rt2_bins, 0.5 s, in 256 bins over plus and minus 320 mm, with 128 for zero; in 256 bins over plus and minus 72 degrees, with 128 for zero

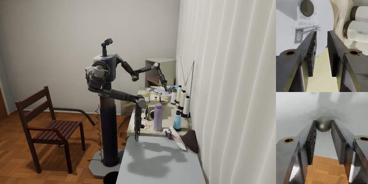R 391 -603 36, -6 -2 -100, 27 -96 0, 20. L 651 417 95, 35 -61 -71, 36 -61 70, 15. Camera 531 -1772 849, -10 93 -34, 99 11 0

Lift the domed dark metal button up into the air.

0 123 128 137 128 128 129 205 127 129 132 128 128 128 200
